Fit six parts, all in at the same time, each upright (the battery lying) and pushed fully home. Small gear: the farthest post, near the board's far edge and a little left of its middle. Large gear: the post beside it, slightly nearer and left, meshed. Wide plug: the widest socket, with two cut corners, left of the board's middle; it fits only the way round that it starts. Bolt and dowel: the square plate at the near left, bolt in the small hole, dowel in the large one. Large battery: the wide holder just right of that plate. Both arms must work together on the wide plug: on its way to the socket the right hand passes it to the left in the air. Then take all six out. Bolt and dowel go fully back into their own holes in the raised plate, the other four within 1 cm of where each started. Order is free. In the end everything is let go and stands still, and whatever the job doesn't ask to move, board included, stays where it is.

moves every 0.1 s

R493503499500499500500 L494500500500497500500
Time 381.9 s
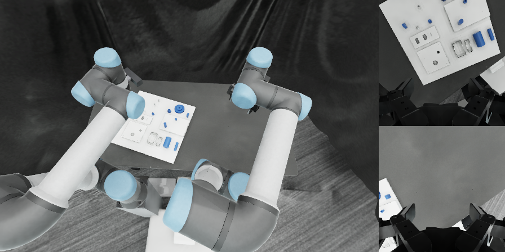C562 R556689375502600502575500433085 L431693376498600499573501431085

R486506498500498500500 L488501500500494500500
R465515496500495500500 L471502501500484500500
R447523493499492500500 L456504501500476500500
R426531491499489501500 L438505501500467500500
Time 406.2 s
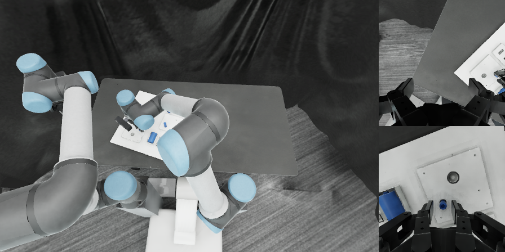C562 R431753381500600499422501562030 L368698375500600500591500540085

R537466507501509501500
R559469509501514501500
R578474511501518501500
R591479512501520500500
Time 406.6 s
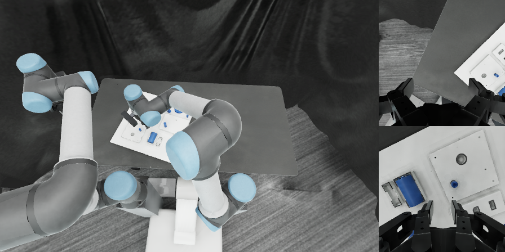C562 R442746383500600499428500569030 L368698375500600500591500540085

R587485511501520500500
R581490511501518500500
R560498508501514500500
R542505506501510500500
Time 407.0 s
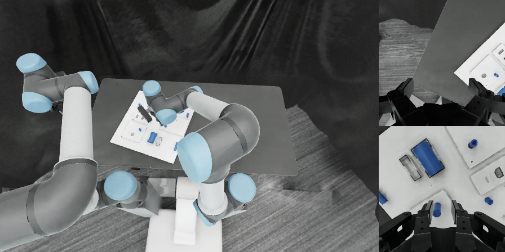C562 R461744386500600499439501579030 L368698375500600500591500540085

R525505504501506500500
R514504503501503500500
R507501502
R504499502
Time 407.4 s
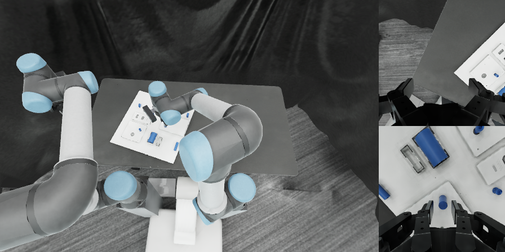C562 R466746386500600499442501581030 L368698375500600500591500540085

R502498502
R501497502
R501497502
R501498501
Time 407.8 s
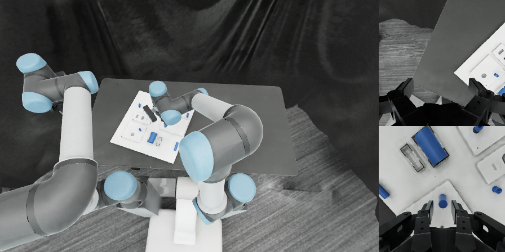C562 R466746387500600500442500581030 L368698375500600500591500540085

R500499501
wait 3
R500508500
R499516500
R499522500
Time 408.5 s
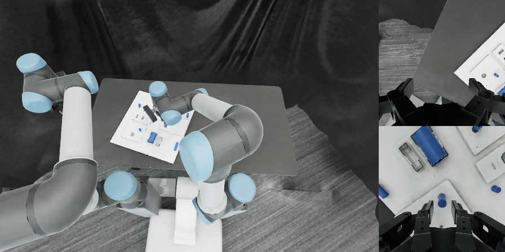C562 R466746387500600501442500582030 L368698375500600500591500540085

R500526499
R500522499
R500516499
R500511499
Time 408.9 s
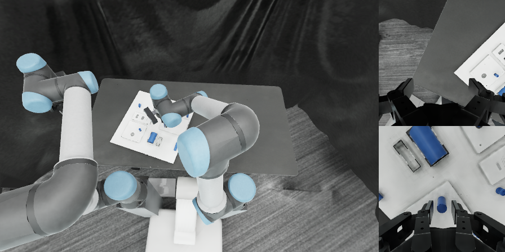C562 R466751387500600501442499582030 L368698375500600500591500540085

R500507499
R500505499499500500470
R500504499499500500470
R500503499499500500470
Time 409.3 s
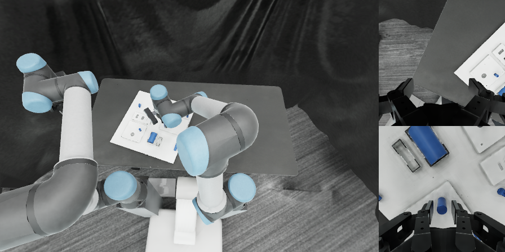C562 R466752387500600501442499582030 L368698375500600500591500540085

hold
R500501499500500500479
R500500499500500500485
R500500499500500500485
R500500499500500500485
R499496500
R499492501
R498482502
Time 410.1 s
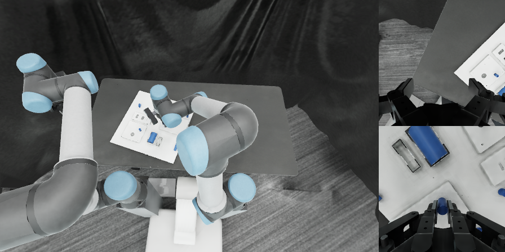C562 R466752387500600500442500582015 L368698375500600500591500540085

R497471504
R493463503500499500490
R488459501499498500490
R470464496497494498490
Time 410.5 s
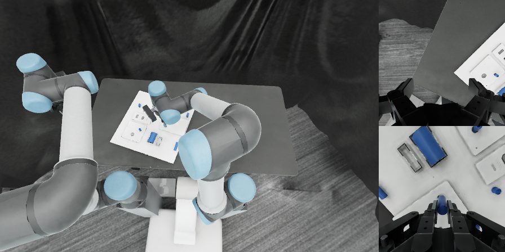C562 R465746388501600499441501581015 L368698375500600500591500540085

R453472491495490497490
R434481486493485495490
R420489482492482493490
R410494480491480491490
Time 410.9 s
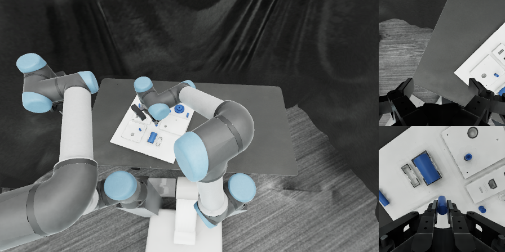C562 R451741384505600494433508574015 L368698375500600500591500540085

R405497478491479490490
R408500478491479490490
R413503479492480491490
R430512483494484492490
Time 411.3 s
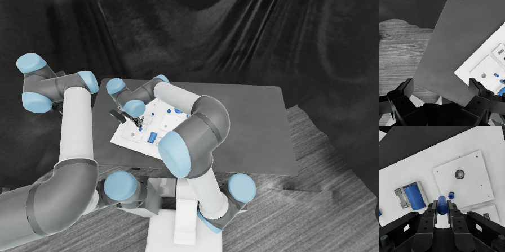C562 R430741379515598488423519561015 L368698375500600500591500540085

R445521486495488494490
R464524491497492496490
R478524494498495498490
R488517497499497499490
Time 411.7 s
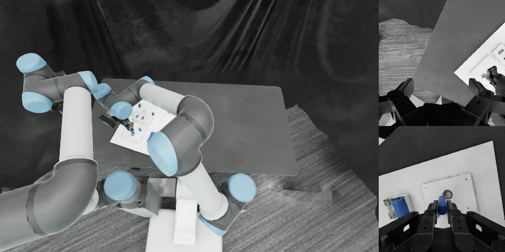C562 R420747376520597487419524554015 L368698375500600500591500540085

R494510498
R496504500
R497501500
R498499500
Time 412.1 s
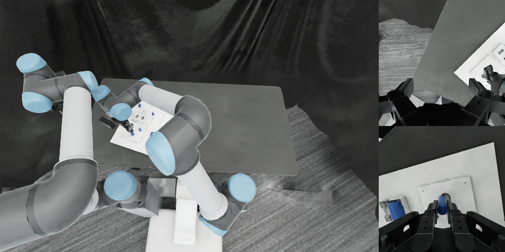C562 R419749375520597486419524553015 L368698375500600500591500540085

R498498500
R498498500
R499498500
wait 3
R500501501
R500502501
R500504501
R500505501
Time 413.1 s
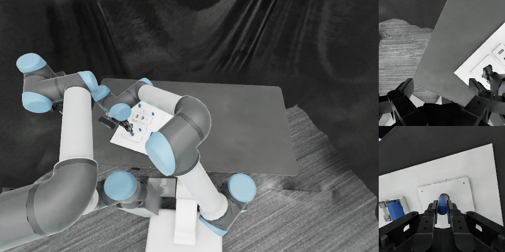C562 R418749375520597487419524553015 L368698375500600500591500540085

R501505500
R501505500
R501505500
R502505500
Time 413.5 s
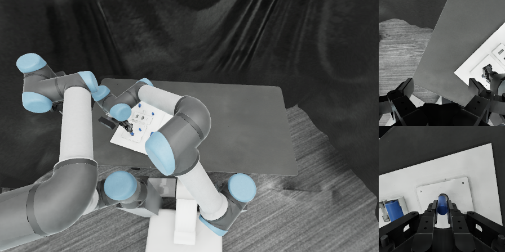C562 R418749376520597487419523553015 L368698375500600500591500540085

R501505500500500501490
R501505500
R500504500500500502490
R500503500501501502490
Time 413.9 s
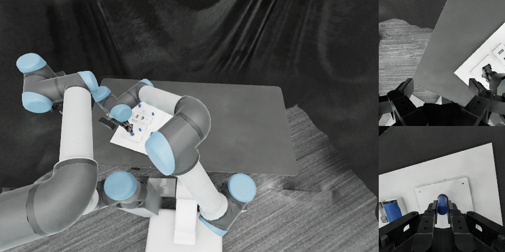C562 R418750376519597487418523553015 L368698375500600500591500540085

R501502500503501505490
R502501499505501507490
R503501498506500509490
R503500498507500511490
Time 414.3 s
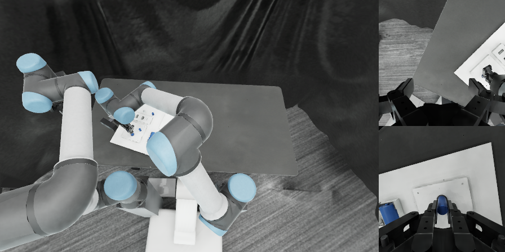C562 R418751375514599490417517554015 L368698375500600500591500540085

R503499498507500510490
R503499498506500509490
R503499499506500508490
R503500499505500508490
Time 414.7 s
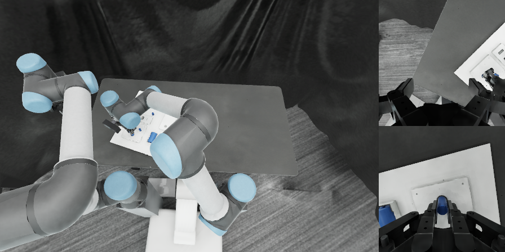C562 R419752375506600495416508554015 L368698375500600500591500540085

R503500499505500507490
R503500498505501507490
R502500499504501505490
R502500499502501504490
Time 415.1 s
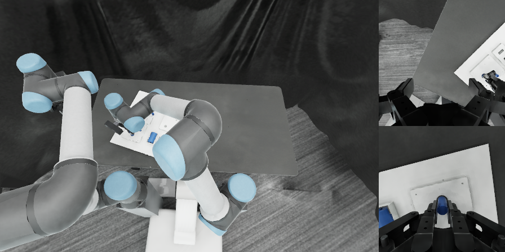C562 R419752375501600499416502554015 L368698375500600500591500540085

hold
hold
hold
hold
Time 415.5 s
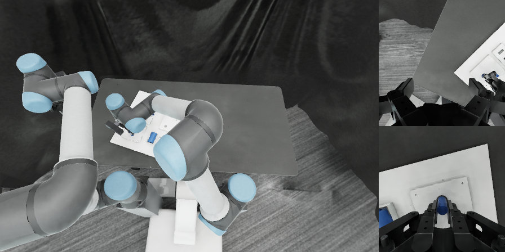C562 R419752375499600500416499555015 L368698375500600500591500540085

hold
hold
R501500499500500500519
R501499499500500500519
R501499499500500500519
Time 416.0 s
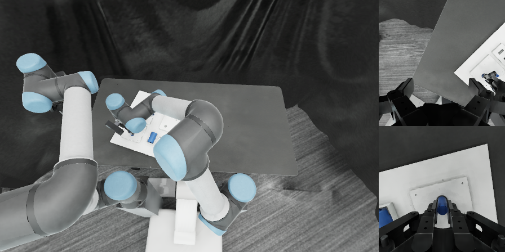C562 R420752375499600500416499555016 L368698375500600500591500540085

R501499499500500500519
R500494500500500500517
R499488501
R498475502
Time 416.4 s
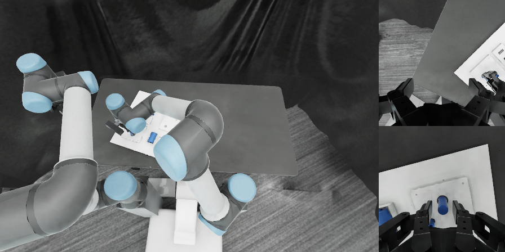C562 R420752374499600499416500555033 L368698375500600500591500540085

R496462503
R499458505500504500500
R503458506500508500500
R513469512500523500500
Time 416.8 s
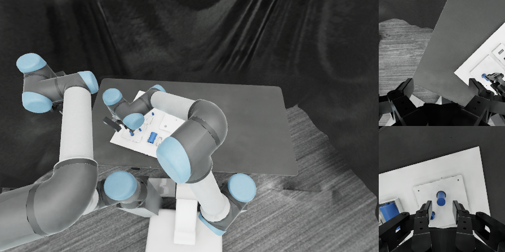C562 R419743375499600499418500557034 L368698375500600500591500540085

R522479517500536500500
R531489523500551500500
R538497528500560500500
R543501530500567500500
